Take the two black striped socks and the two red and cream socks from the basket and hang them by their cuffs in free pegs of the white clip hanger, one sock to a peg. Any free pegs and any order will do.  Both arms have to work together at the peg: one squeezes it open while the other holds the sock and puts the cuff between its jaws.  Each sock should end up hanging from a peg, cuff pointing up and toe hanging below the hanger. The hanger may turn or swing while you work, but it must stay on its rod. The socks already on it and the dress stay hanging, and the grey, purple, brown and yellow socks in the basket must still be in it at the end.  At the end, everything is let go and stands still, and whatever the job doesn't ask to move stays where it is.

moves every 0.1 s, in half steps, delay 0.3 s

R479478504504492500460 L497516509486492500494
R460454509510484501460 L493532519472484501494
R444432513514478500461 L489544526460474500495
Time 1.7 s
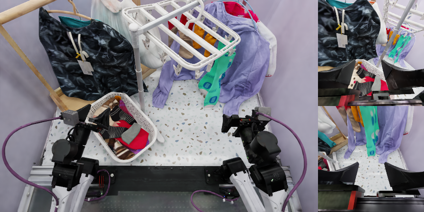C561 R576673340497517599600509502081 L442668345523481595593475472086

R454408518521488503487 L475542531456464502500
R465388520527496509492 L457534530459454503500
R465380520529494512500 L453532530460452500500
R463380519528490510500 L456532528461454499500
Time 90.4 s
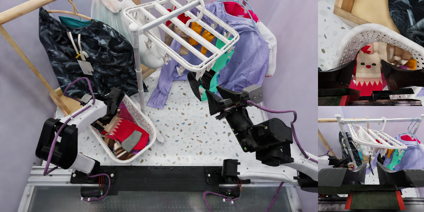C561 R542627339459481589591501541033 L431727357446580526542499591086

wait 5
L498504497498498501491
L499506498500498500491
L498506497498498501482
L497504495498500501487
L498504494498500501488
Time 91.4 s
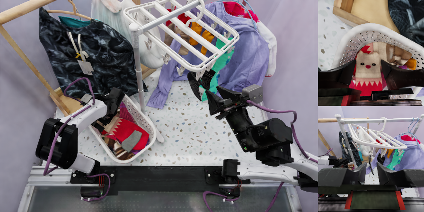C561 R542627339459481589591501541033 L431727358446580527542498591079

L497504492498498501489
L497504492
L496502493
L496502493
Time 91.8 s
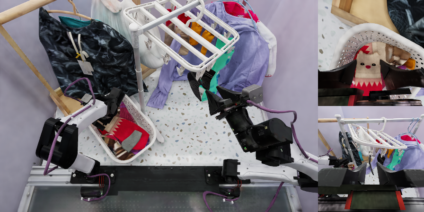C561 R542627339459481589591501541033 L431727358446580527542498591077

L496502493
L497502492
L497502492
L498502494
L498502494
L498502494
L498502494
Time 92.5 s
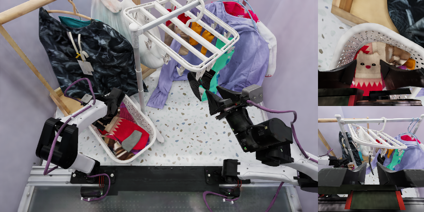C561 R542627339459481589591501541033 L431728358446580527542497591077

L498502494
L498502494
L498502494
L498500494
L500500496
L500500496
L500500496
hold
R500500500500500500508 L499482498500504500490
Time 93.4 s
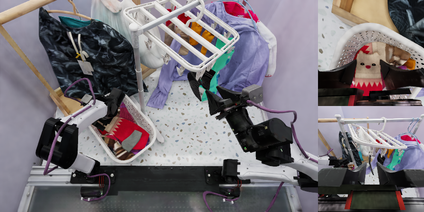C561 R542627339459481589591501541033 L431728358446580527542497591077

R500500500500500500508 L500464500502508499490
R500500500500500500506 L500434504507512500490
L502408511512518500490
L508406523517516496490
R495498503502500503500 L517388541529520493490
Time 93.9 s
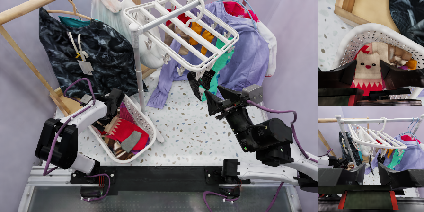C561 R542627339459481589591501541040 L429726354445580524543503590077

R489496505504498507500 L522382545534522494490
R483494506505496511500 L525372546539524494490
R482496505504496509500 L526390548538520492490
R476502506505496511500 L528386546541522493490
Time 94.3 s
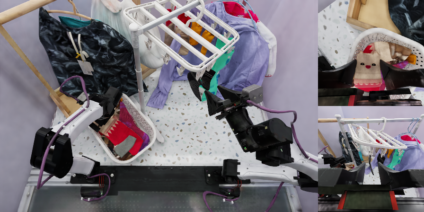C561 R542627339459481589591501542040 L429717352446579528549504587077

R469506508505494511500 L529382541543524493490
R464510511505494511500 L534374542546528494490
R460510512506494513500 L537360543552530492490
R454508513507492515500 L536356541553530494490
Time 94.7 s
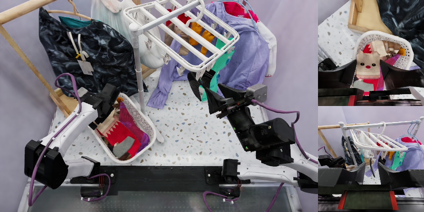C561 R541624339459475588590506543040 L431707352450578537559499581077

R451510513508492512500 L532364539551528493490
R451508513507492515500 L534358538552528492490
R451506513507492515500 L533354536554528491490
R455506512508492516500 L534356535551526491490
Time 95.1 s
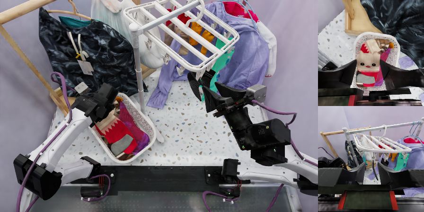C561 R538623340459469586588512546040 L435693352459573555572489569077

R457506514508492516500 L535350532553528490490
R457506514508492516500 L534346530553528487490
R458504513508492516500 L535352528552526488490
R454504513508490516500 L539344527555530486490
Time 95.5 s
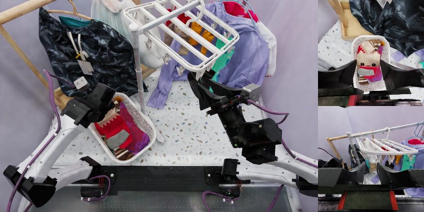C561 R533621342460463584586517549041 L438681352467566567581483556077

R451504513509490518500 L545340526558532484490
R460508512507492515500 L537362528553524482490
R468510509505494511500 L535374528548518478490
R466508510506494513500 L545378526551522476490
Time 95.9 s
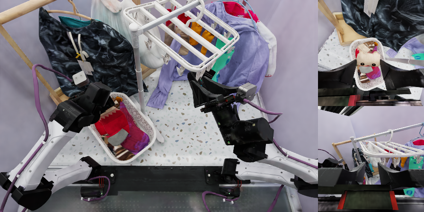C561 R529619343461457581583522552041 L441672351476560576588481543077

R461504513509492518500 L561372525557532475490
R464510514508494512500 L581374522564542473490
R470520512504494507500 L587384520567544471490
R484518505 L593400518564544473490
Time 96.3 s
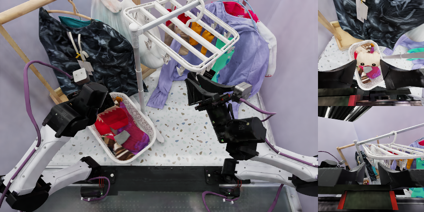C561 R525617343462451579579527555041 L444666351485554583593479530077

R494516502 L597400518563546471490
R493520504 L599392517563546469490
R492522505 L600384514565548465490
R492522505 L601378509564550463490
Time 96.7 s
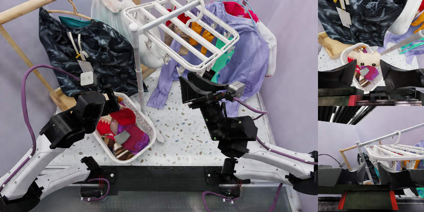C561 R522617345462449577577529557041 L454664351507539592597478503077

R495512503 L578376507557538463490
R497504499 L579370504556540461490
L580370498558542460490
L591374493559550462490
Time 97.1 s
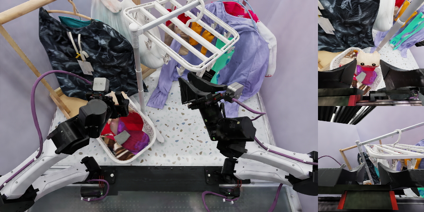C561 R521620345461449577577528557041 L464665352525528593596478481077

L595370489562554463490
L575364487556542461490
L552362488548530460490
L552362485549532461490
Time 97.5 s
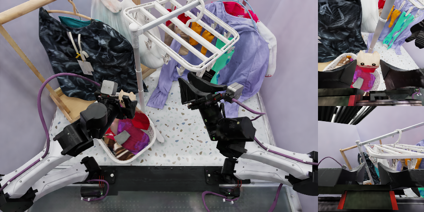C561 R521620345461448577577528558041 L474665352542518589590481461077

L566366484553540461490
L578372481557550463490
L584368479563554464490
L564362480555542464490
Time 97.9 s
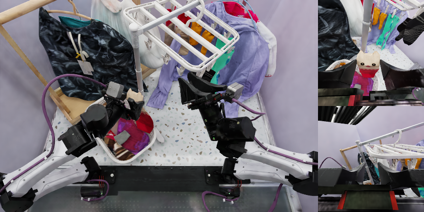C561 R521620345461448577577528558041 L479663351552510585585482450077

L540358481550530463490
L541356478554530465490
L527356480550524463490
L542364484559526469490
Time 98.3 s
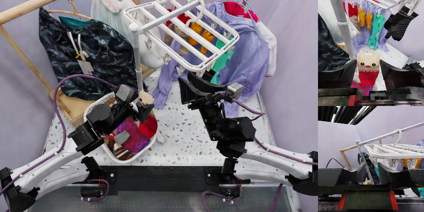C561 R521620345461448577577528558041 L490665351567504574574487434077

L552370488565528475490
L563366490575528480490
L567362490579528482490
L546358482570522476490
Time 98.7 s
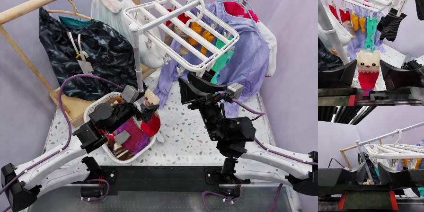C561 R521620345461448577577528558041 L495663351574498568567494426077

L523352476559518469490
L507344470550514463490
L500350471542512461490
L499358472538510463490
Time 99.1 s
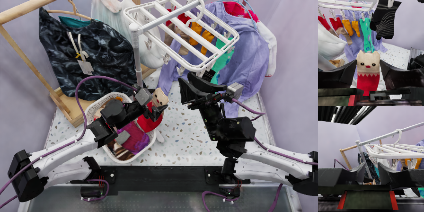C561 R521620345461448577577528558041 L504664354580494560560512421077

L515360476546514468490
L526364481554516472490
L533374488556514476490
L524396494546510480490
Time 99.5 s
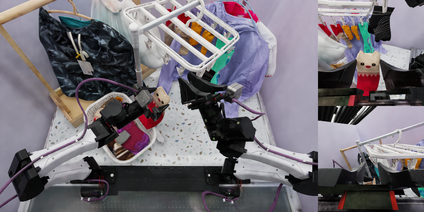C561 R521620345461448577577528558041 L505661353582490557558515420077

L518402498545506481490
L510394501545502481490
L511390502546500480490
L509392503546500480490
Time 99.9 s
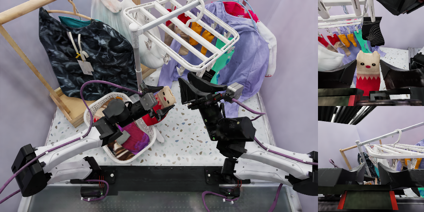C561 R521620345462449577577528557041 L511659351587486547549524416077

L508396505545500478490
L508404505541502478490
L507408500536502479490
L503408498531502478490
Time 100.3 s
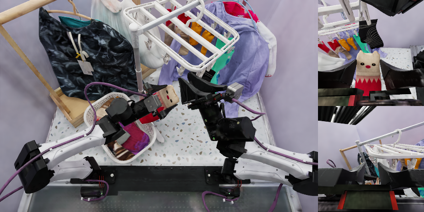C561 R521620345462449577577528557041 L513657352588483545548533419077

L497406495527500475490
L493408497524500475490
L493412497521500474490
L495414496520500475490
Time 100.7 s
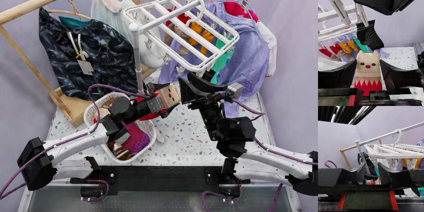C561 R521620345462449577577528557041 L515656353589482543546539421077

L492418495518500476490
L493436497516500480490
L495458496512500485490
L496474498508500490490
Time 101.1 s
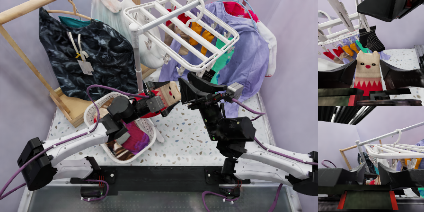C561 R521620345462449577577528557041 L515651353588476542548540422077

L498486497504500495490
L498496501
hold
hold
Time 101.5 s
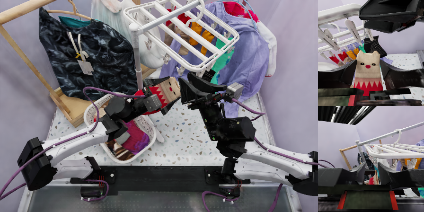C561 R521620345462449577577528557041 L515645352586468540551541424077

L500504500
L500504500
L500504500
L500504500
L500504500
L500504500
L500504500
R489498516497508502500 L499500498498504497490
R481496529495512503500 L496496498497504492490
R478492536494514506500 L495494496497506492490
R486482526495512508500 L491490497496506486490
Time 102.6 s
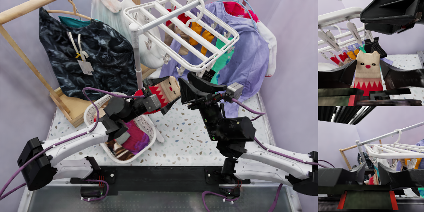C561 R521620345462449577577528557041 L515645352586468540550541424077

R507462510501508513500 L486488497495508484490
R520450506505504518500 L487492499496506486490
R523444509506502520500 L490500499496504491490
R515448512506500517500 L492506498496502493490
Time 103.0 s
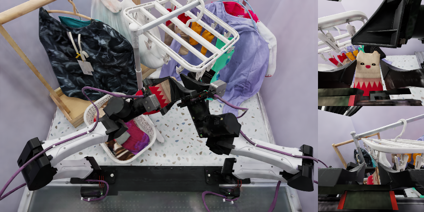C561 R514627351463456582582526551041 L515643351586466537549539422077

R509454506505498516500 L493512500
R499458506505496516500 L494514502
R495460503506494513500 L494516502
R495458508506494513500 L494512502
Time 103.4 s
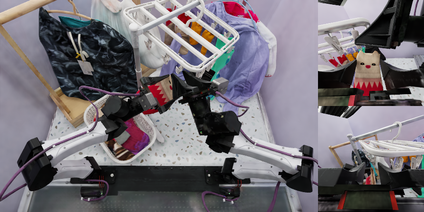C561 R517625353467455583583528548041 L514641351585463536549537422077

R496456505507492515500 L495504503
R496456500507492515500 L497498502
R495458496508492512500 L496496500
R496460491508492512500
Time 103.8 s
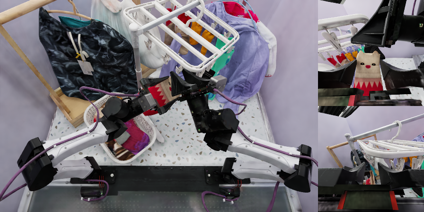C561 R516625356468455584584528547041 L514643351585463537549535421077

R499458491508492512500
R501456490508492512500
R501456490509492513500
R502462492508494512500
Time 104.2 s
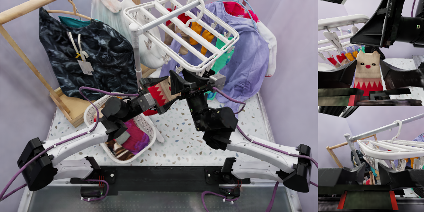C561 R516625356467455583583528548041 L513643351585462537550535421077

R501478494504496507500
R499490498
hold
hold
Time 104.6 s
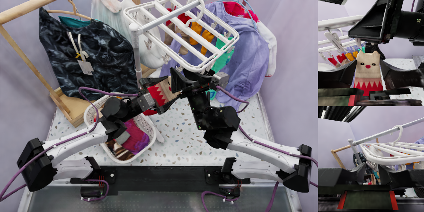C561 R516620355467451581581530551041 L513643351585462536550535421077

hold
hold
hold
R503502501500500500460
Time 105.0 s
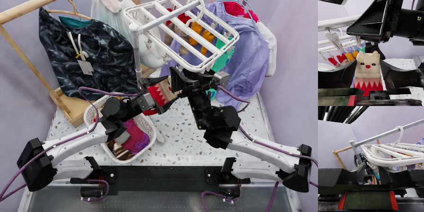C561 R515620355467451581580531551041 L513643351585462537550535421077

R503502501498500501460
R502502499498500501470
R500502500498502501483
R500502500500502500483
R503502501500502500483
